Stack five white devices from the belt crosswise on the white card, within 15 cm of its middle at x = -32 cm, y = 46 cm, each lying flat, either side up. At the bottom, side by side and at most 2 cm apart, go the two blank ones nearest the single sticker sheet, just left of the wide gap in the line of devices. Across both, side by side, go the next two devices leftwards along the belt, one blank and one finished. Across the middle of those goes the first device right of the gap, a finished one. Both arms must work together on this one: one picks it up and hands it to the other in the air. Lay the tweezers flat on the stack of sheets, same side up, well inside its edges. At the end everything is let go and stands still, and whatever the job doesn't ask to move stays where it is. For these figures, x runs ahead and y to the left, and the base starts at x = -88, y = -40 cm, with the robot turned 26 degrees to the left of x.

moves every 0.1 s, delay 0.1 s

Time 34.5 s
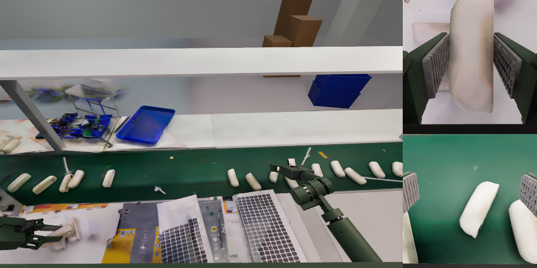C543 R603688392501566575600500499086e609641252 L352700312539588528557500418038e341619217 E500543

hold
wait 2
L500507501
L500514501500499501490
L500513500
L501510500
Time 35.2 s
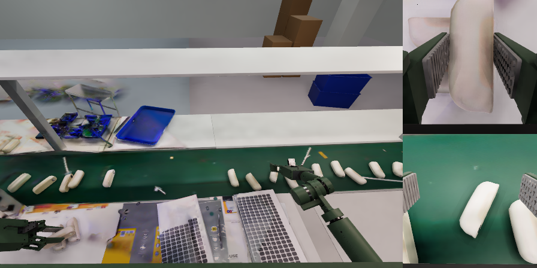C543 R603688392501566575600500499086e609641252 L352704312538588528558501418038e342620217 E500543

L500505500500500500514
L500502500500500499512
L500501500500500500511
hold
hold
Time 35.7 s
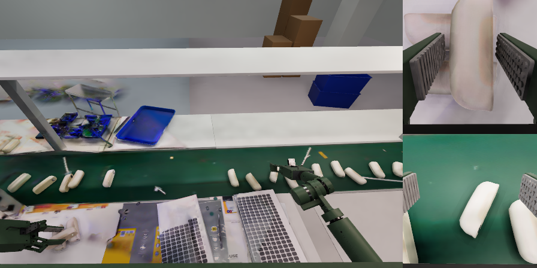C543 R603688392501566575600500499086e609641252 L352706313538588528558501418048e342620217 E500543

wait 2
L500487500
L500473500
L503466517
L506463533
L507476542501488499500
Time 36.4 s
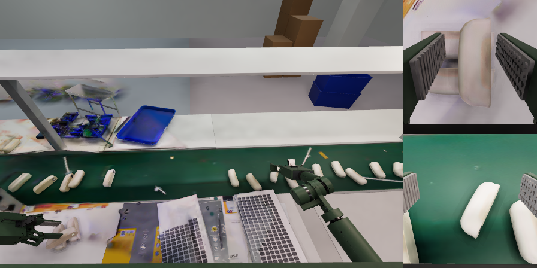C543 R603688392501566575600500499086e609641252 L353694317538588528558500419048e340619220 E500543

L507491546503476499500
L511500553503475499506
L512504558503475498506
L512505562503476499507
L513506562502478499505
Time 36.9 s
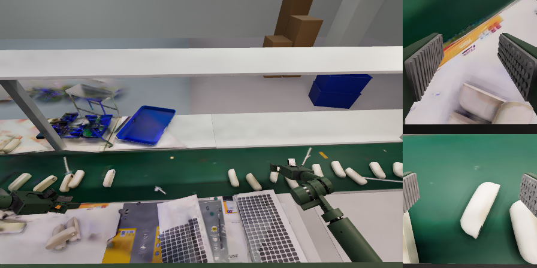C543 R603688392501566575600500499086e609641252 L357692345524586545587501451052e347626233 E500543

L514505563503478499506
L513505562503477498500
L512507554503474498506
L511507548504472499505
L511514545503483499500
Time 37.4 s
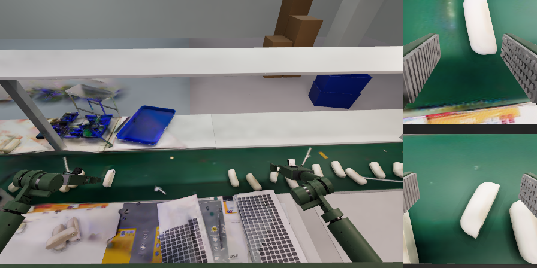C543 R603688392501566575600500498086e609641252 L362696376500583555600501498058e366635254 E500543

L512522545501493499500
L506523529500497500500
L503519513
L500512504
L500502501
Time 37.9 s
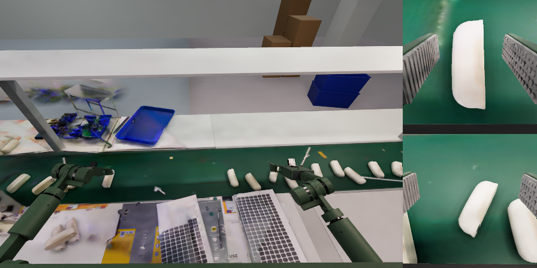C543 R603688392501566575600500498086e609641252 L366706391495582556600500509059e377634268 E500543

hold
hold
L499507499
L497515497500499500500
L498518497
L500518499
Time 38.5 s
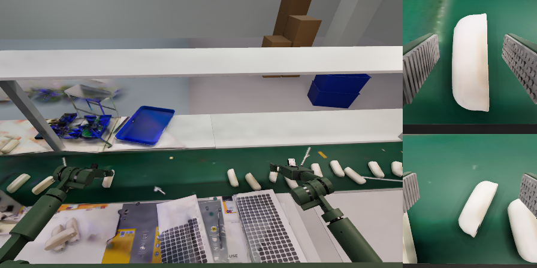C543 R603688392501566575600500498086e609641252 L366710391494582557600500510059e378634268 E500543

L500516500500500500492
L500514500500500500492
L500507500500500500465
L500502500500500500472
L500501500500500500484
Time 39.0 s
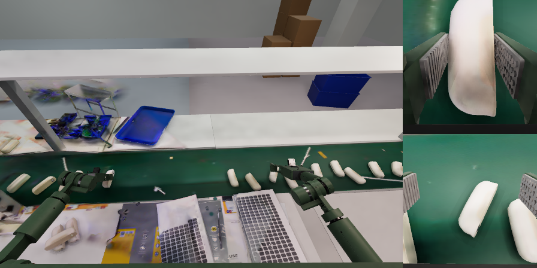C543 R603688392501566575600500499086e609641252 L366717391494582556600500510039e378634268 E500543

L500500500500500500486
L500500500500500500486
L500500500500500500486
L500488500
L500476500
L500461500
L499450499
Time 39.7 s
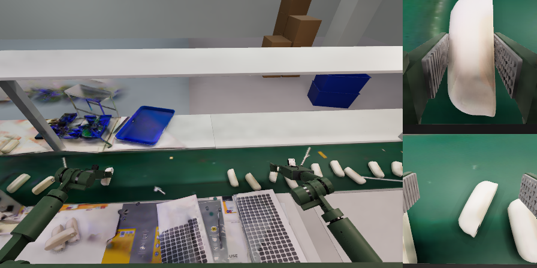C543 R603688392501566575600500498086e609641252 L366709391494582556600500510038e377635267 E500543

L495453486500502500490
L491460473500504500490
L488476466500514500490
L487489463500524500490
L482496454500525501490
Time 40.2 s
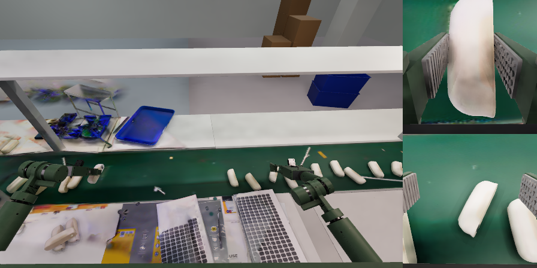C543 R603688392501566575600500499086e609641252 L363689379505583556600499493038e366634257 E500543

L480499447500524501490
L481502445500523501490
L480503444500523501490
L481502445499524500490
L481503446499524501490
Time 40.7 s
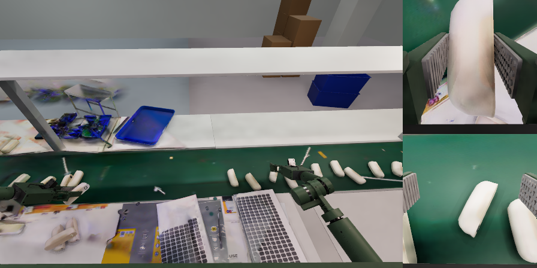C543 R602688392501566575600500499086e609641252 L353688350530582549585500447038e344624236 E500543

L484503456500525501490
L489505465500526500490
L488512466500516500490
L487517466500506500490
L493521476
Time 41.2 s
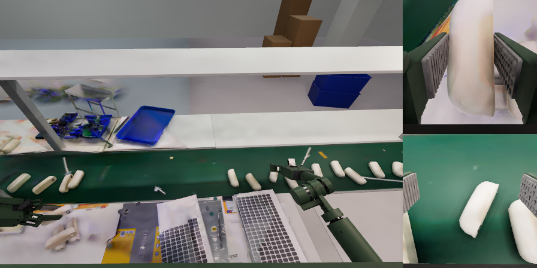C543 R603688392501566575600500498086e609641252 L346692328546582533558501419038e336616231 E500543

L497521491
L500512497
L501503500
hold
hold
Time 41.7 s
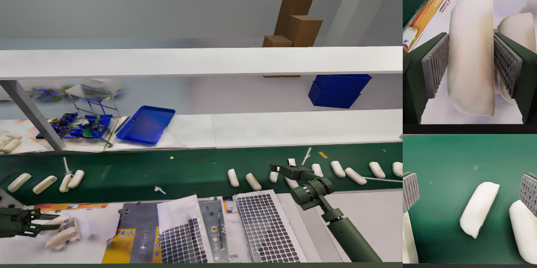C543 R603688392501566575600500499086e609641252 L345699324546583532557500418038e338618229 E500543

hold
L500507499
L500514499
L500514500
L500513500
L500510500
L500508500
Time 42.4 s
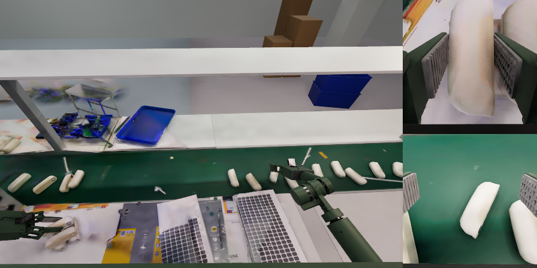C543 R603688392501566575600500499086e609641252 L344705323546583532557500418038e339619230 E500543

L500504500500499500514
L501501500500499500509
L500501500500500500507
hold
hold
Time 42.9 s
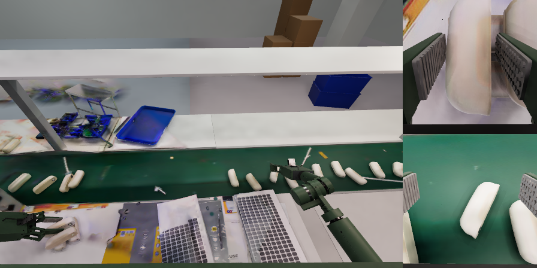C543 R603688392501566575600500499086e609641253 L344706323546583533558500418046e340620230 E500543

hold
R487503499499499500500 L500489500
R473505498498498500500 L500477500
R456506497497496500491e497498509 L503463501
R445508496496495500491e497496513 L505452502
R442510496496495499488 L517457507
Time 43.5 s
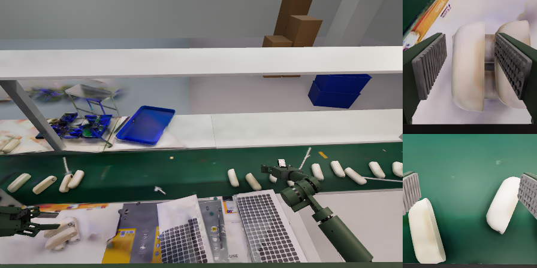C543 R588690391498569573600500503081e606640255 L346693324546582533558500418046e338618228 E500543

R439509496496495499495 L528466512
R440511495494494500490 L525480510
R440513496494493500492e482492521 L519490508
R445518497496495500493e482493517 L510496504
R452524497498497500500 L502500501
